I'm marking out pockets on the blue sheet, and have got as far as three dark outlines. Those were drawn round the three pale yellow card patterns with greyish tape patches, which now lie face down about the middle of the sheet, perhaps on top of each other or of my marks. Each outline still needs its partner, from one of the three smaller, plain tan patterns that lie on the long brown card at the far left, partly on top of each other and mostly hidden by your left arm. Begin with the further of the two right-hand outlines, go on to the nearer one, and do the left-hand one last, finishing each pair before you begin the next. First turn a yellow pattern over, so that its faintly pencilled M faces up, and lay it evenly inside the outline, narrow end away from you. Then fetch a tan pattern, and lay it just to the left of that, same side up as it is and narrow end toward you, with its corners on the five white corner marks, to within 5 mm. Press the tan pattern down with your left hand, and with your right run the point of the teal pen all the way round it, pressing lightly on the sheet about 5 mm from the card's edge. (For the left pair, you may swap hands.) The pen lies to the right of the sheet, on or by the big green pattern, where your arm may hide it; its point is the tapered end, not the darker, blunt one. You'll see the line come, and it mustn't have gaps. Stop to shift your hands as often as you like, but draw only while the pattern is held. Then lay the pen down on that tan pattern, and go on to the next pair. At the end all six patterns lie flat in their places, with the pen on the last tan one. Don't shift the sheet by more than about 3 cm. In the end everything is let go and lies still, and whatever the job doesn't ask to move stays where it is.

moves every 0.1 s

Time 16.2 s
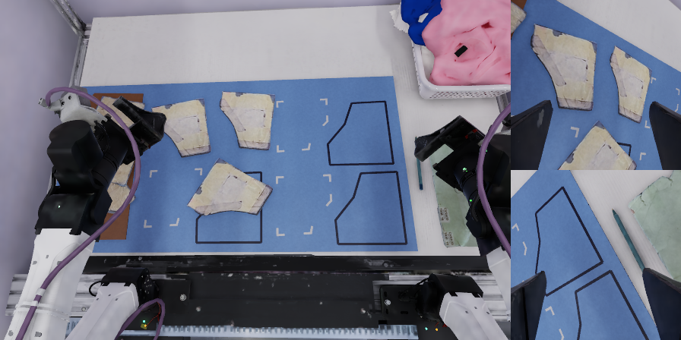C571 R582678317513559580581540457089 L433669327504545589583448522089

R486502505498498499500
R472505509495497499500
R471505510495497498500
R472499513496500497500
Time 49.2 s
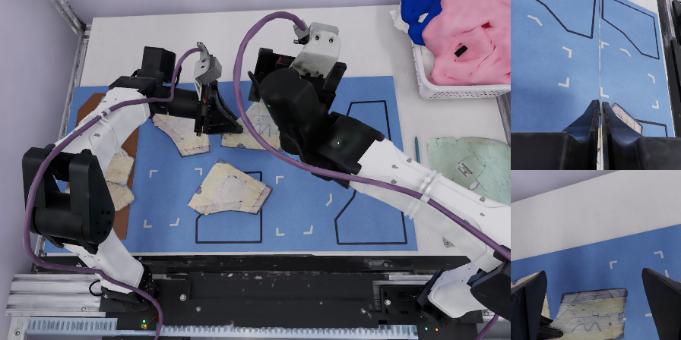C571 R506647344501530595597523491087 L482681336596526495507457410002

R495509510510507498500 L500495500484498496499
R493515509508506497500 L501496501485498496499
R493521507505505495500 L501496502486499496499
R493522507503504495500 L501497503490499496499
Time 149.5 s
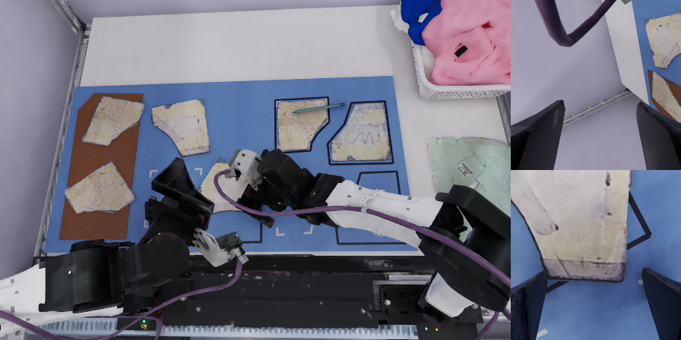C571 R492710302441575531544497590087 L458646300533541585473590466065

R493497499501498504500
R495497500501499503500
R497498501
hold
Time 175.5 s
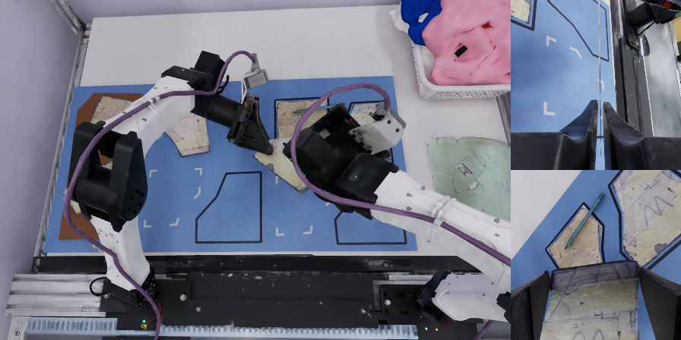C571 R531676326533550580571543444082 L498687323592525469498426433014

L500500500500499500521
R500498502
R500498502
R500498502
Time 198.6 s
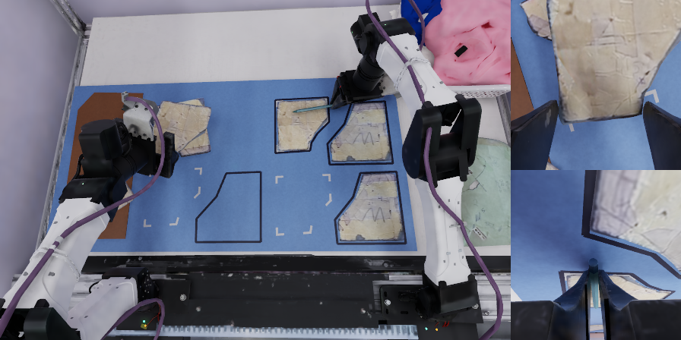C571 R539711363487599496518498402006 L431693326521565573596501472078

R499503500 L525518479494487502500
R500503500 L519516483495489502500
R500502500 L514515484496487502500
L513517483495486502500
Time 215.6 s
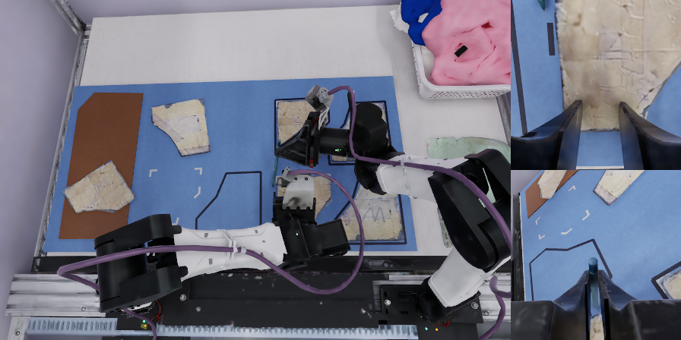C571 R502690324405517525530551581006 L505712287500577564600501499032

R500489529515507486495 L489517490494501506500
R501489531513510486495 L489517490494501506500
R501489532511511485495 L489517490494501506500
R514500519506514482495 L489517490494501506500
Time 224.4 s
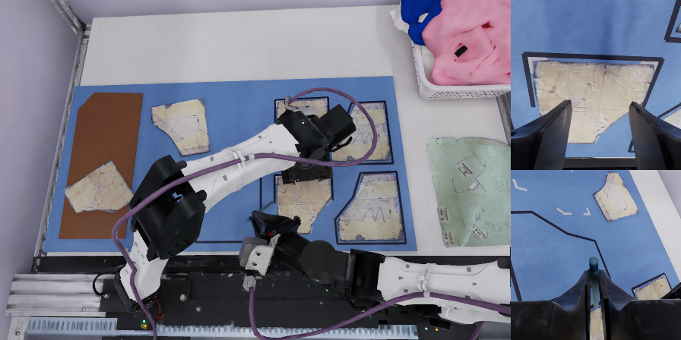C571 R489682284418521553531439573006 L514704308502597523599495512052

R496505507508503501495 L504516488493497502500
R497504507506504502495 L503513490494498501500
R499506506505504501495 L502513491495499501500
R500508505504503500495 L502513491495499501500
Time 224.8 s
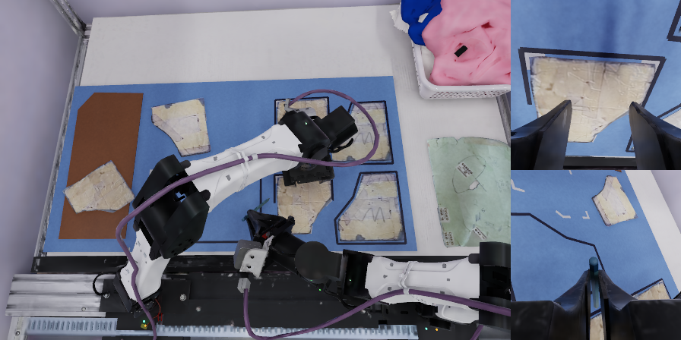C571 R486684285417519553530436570006 L514704308501598522599496514052

R501508505504503500495 L502513491495499501500
R502508505504503500495 L502512492495500501500
R502509503503503500495 L501509494496500501500
R503507502503503500495 L500505497
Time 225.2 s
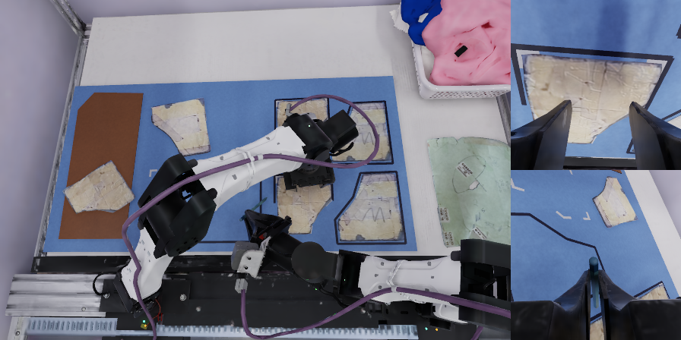C571 R485686286417518553530434569006 L515708306500598518599497515052

R504505502502503500495
R506503502502503500495 L500498501
R506504502501503500495 L500498501
R506504502501503499495 L500498501
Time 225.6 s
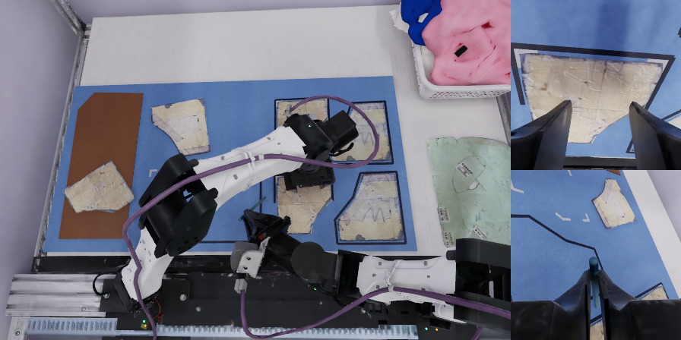C571 R485686286417517553531434569006 L515708305500599517599497515052

R506505501501503499495 L500498501
R507506502501503499495 L500498501
R506506502501503499495 L500498501
R505506501 L500498501
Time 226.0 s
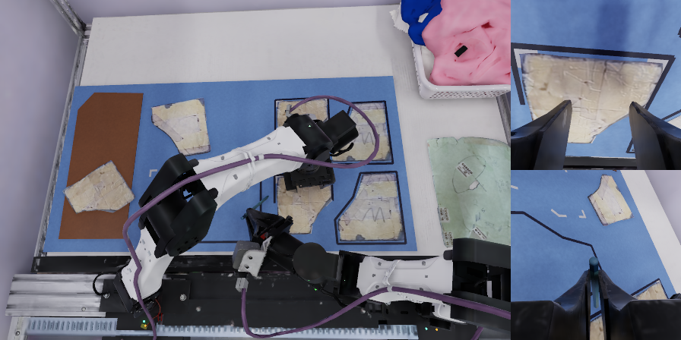C571 R486687287419517556532433567006 L515708305500599517599497515052

R502503500 L500498501
L500498501
L500498501
L500498501
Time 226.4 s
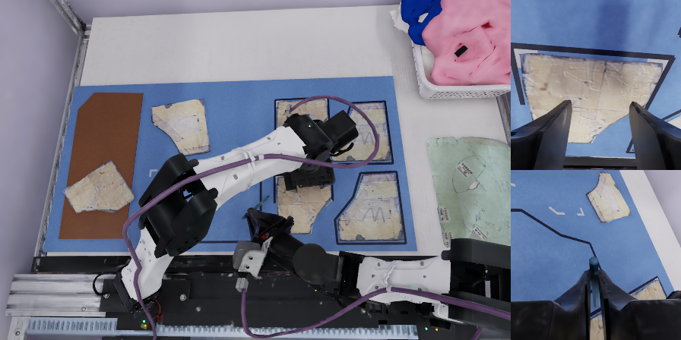C571 R486687287419516557533433566006 L515708305500599517599497515052

L500498501
L500498501
hold
L500498501
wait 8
R500505507498503498495 L499506500500500502500
R501509514497506497495 L497514499498500503500
R501509514497506497495 L497518498498500504500
R499504511497505498495 L496522498497500505500
R498495510498505501495 L494524497497500506500
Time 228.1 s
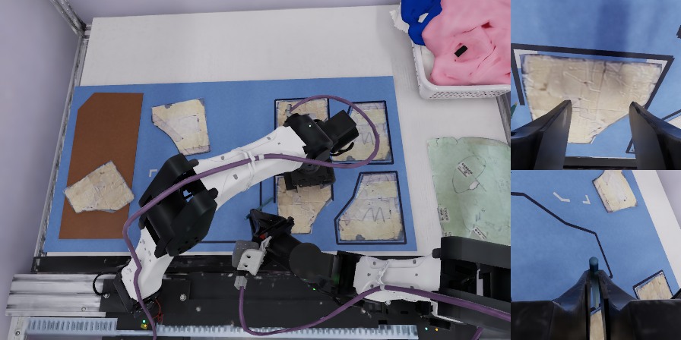C571 R487692287421522557530432567006 L515708305500599517599497515052

R496491509499504503495 L493526496496500507500
R497491508499504503495 L492527496496500507500
R497491508499504503495 L492526496497500507500
R497493507499503503495 L492526497497500506500
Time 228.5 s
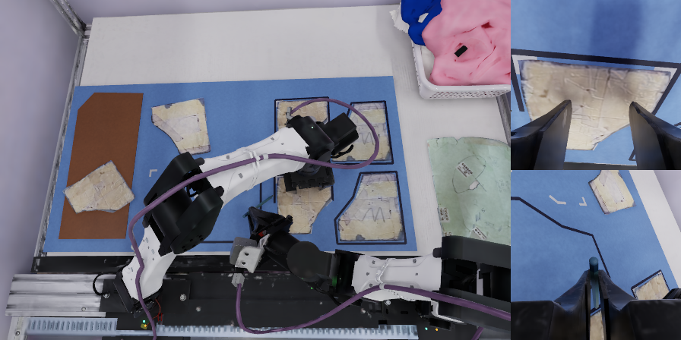C571 R486690289422520559532433567006 L514711305498599516599500515052

R499496505499502502495 L491525496497500506500
R504507503 L491524496497500506500
R507517502499501501495 L491523496497500506500
R507521494495497499495 L491523495497500506500
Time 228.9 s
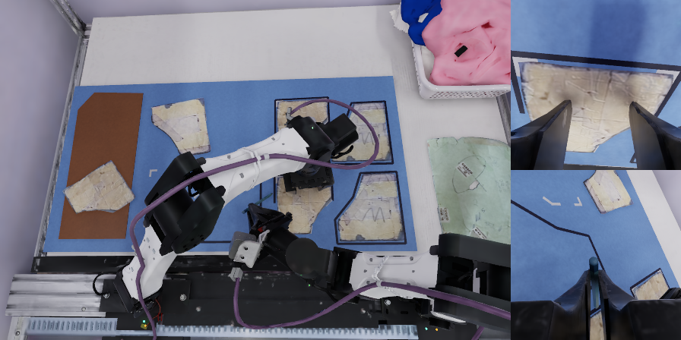C571 R487692290423521560535434567006 L514711305497599516599501515052

R507523486491493498495 L491522495497500506500
R510517478485491499495 L491522495497500506500
R513518472478489499494 L491522495497500506500
R515518469475489499494 L492520495497500505500
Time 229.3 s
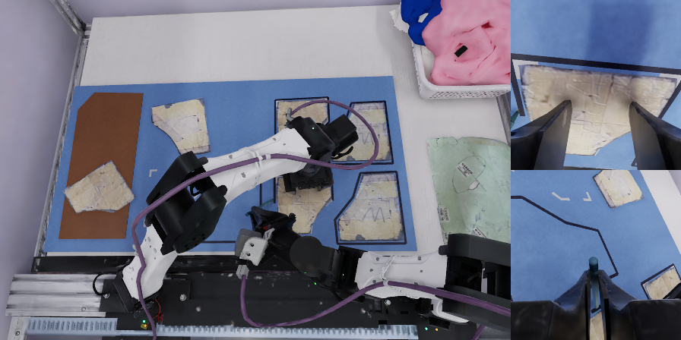C571 R488692288421524556535442574006 L514712305496599516599502515052

R515519469475489499494 L492518495497500505500
R511515472476489499494 L492518495497500505500
R508511473477488499494 L493517495497500505500
R506511472478488497494 L492517496497500505500
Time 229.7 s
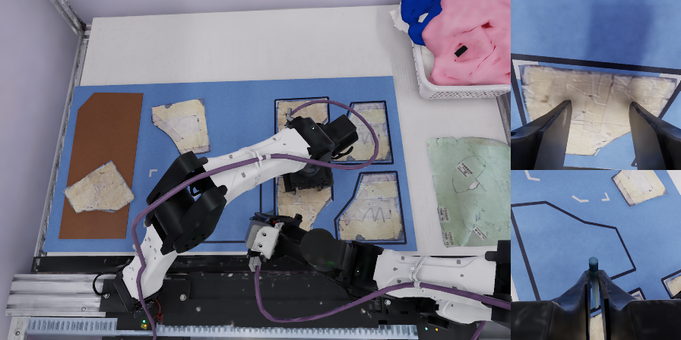C571 R490689285416528547533458584006 L514712305496599516599502515052

R504510471479487496494 L493517495497500504500
R502510470481487494494 L493517496497500504500
R503510471482487493494 L493517496497500504500
R500509465485485492494 L492517495497500505500
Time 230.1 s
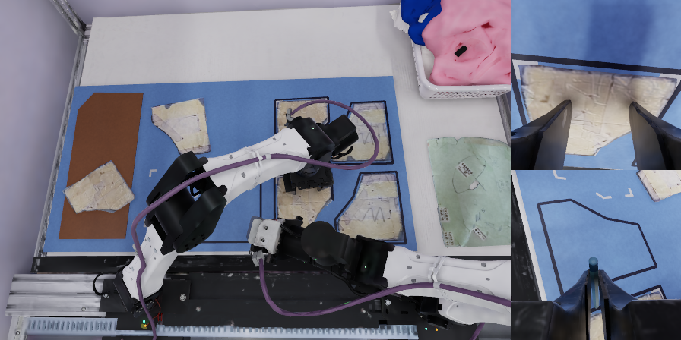C571 R490688280414536536526470592006 L514712305496599516599502515052

R498507459487483492494 L493517495497500505500
R496506455490481491494 L493517495497500505500
R496504454492480491494 L493517496497500504500
R507508467494480489494 L493517496497500504500
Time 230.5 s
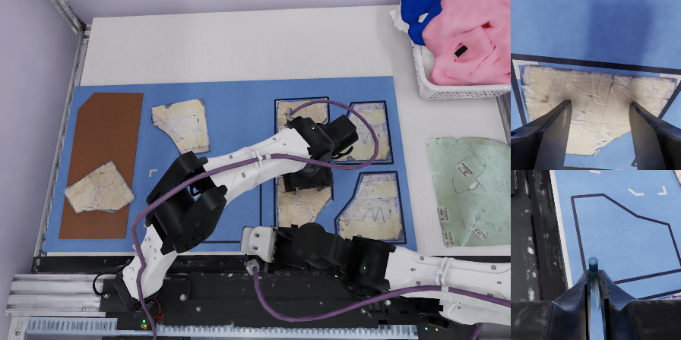C571 R489688272413544523513477596006 L514712305496599516599502515052

R519511482497480487494 L493517496497500504500
R527512491498481487494 L493517495497500504500
R531513495498482488494 L493517495497500505500
R534518487497481488494 L493517495497500505500
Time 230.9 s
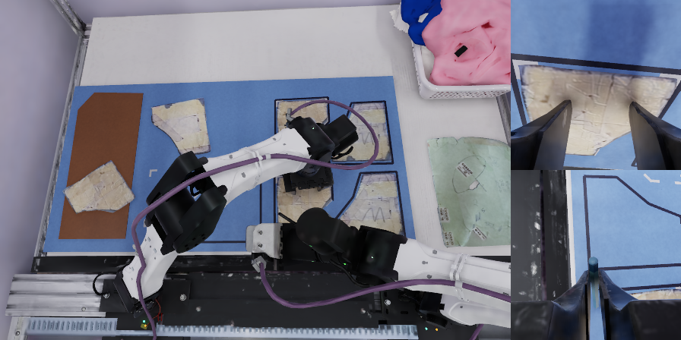C571 R494689273416552513501478598006 L514712305496599516599502515052

R538524479496481489494 L493517495497500505500
R538521476496482492494 L493517496497500504500
R537519476496483496494 L493517496497500504500
R538515477496485499494 L493517496497500504500
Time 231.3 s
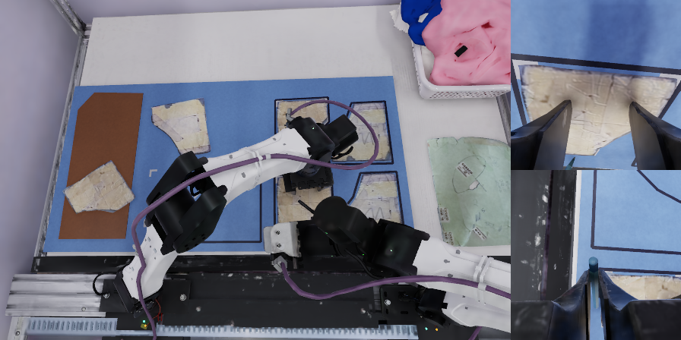C571 R503689273416554505492479597006 L514712305496599516599502515052

R538512478497486502494 L493517495497500504500
R538509479498487505494 L493517495497500505500
R536505481499487508494 L493517495497500505500
R524502491502489510494 L493517495497500504500
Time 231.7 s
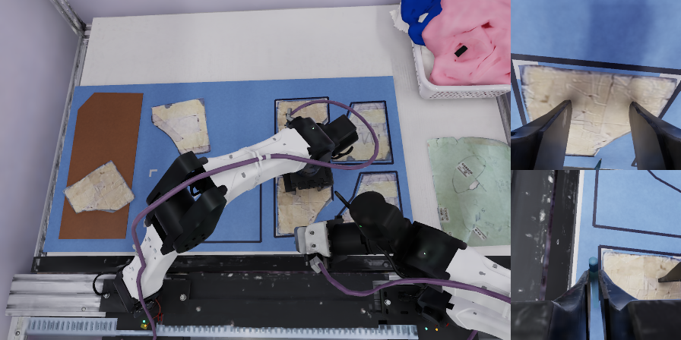C571 R513688273412548503491477597006 L514712305496599516599502515052

R513500499504490510494 L493517496497500504500
R505505502503491508494 L493517496497500504500
R503508503502491507494 L493517495497500505500
R504510502502492506494 L493517495497500505500
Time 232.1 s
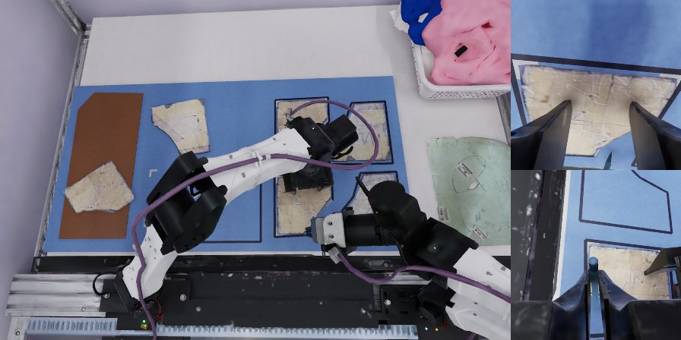C571 R517688278409542505493475596006 L514712305496599516599502515052

R506510500503492505494 L493517495497500504500
R510510497503493504495 L493517496497500504500
R513512495503493503495 L493517496497500504500
R515514493503493501495 L493517495497500505500
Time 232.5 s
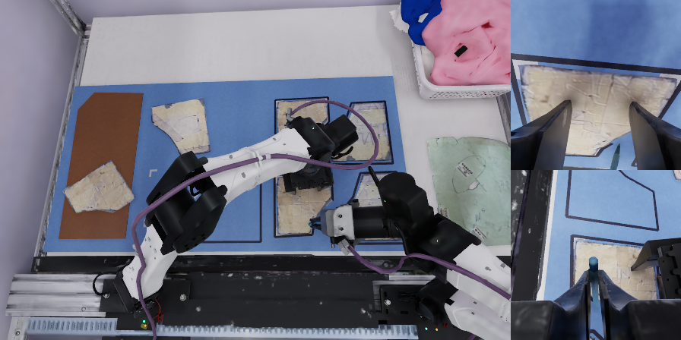C571 R520688282408539507495471595006 L514712305496599516599502515052

R517515492504494500495 L493517495497500505500
R516516491505494499495 L493517495497500505500
R516517490505494499495 L493517496497500504500
R514517490505493498495 L493517496497500504500
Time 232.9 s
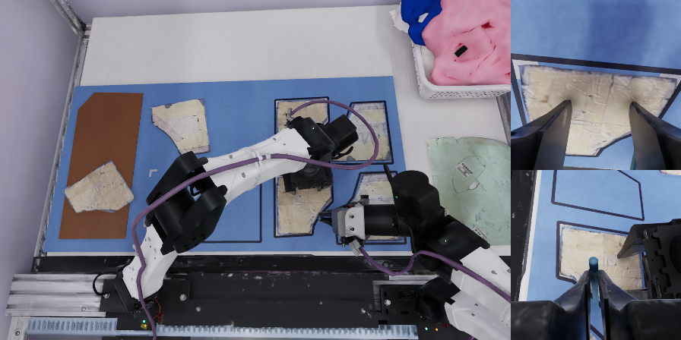C571 R524689285408538512497463593006 L514712305496599516599502515052

R513517491505493497495 L493517496497500504500
R513518492506494496495 L493517495497500504500
R513518493506496496495 L493517495497500505500
R506516494506495497495 L493517495497500505500
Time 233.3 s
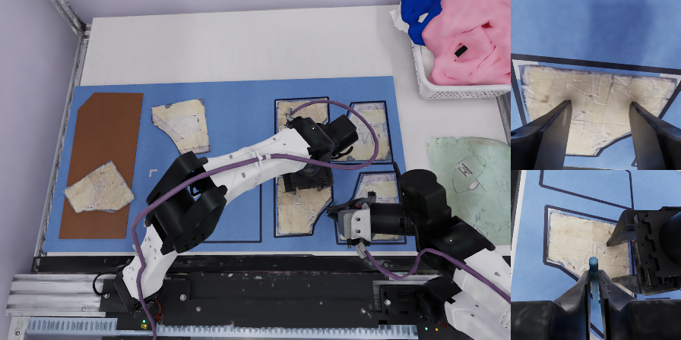C571 R528690288409539516496455589006 L514712305496599516599502515052

R499514496507495497495 L493517495497500505500
R499498496504495499495 L495514496498500503500
R500485497502496500495 L496511497498500502500
R502474496500497502495 L497508497
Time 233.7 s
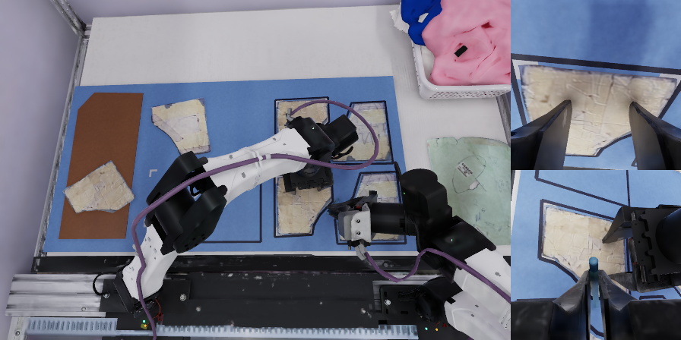C571 R529689289410540517495452588006 L514712305496599516599502515052

R501474496500497502495 L497508497
R508469491499496502495 L501492499500500498500
R515466485496494500495 L505477502503500494500
R513473484496494501495 L505477502503500494500
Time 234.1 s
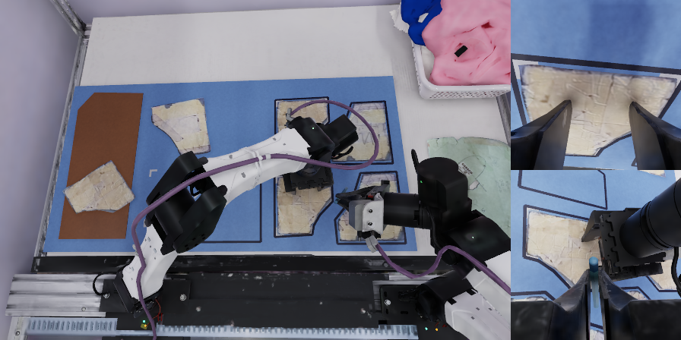C571 R532677292410539522500449586006 L514712305496599516599502515052

R505485481497492501495 L505478501502500495500
R498505477495490501495 L504479501502500495500
R496510479494491501495 L504479501502500495500
R495507483496492501495 L505479502503500495500
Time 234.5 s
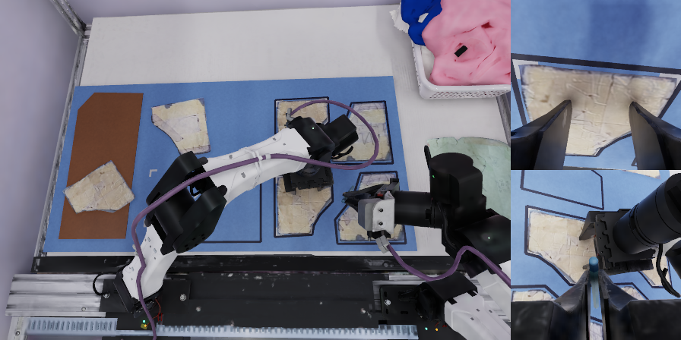C571 R534674291410539520498450587006 L514712305496599516599501515052

R495505485497493502495 L505479501503500495500
R496505488497493502495 L504480501502500495500
R497504491498495502495 L503485501502500496500
R498504493498497501495 L502493499
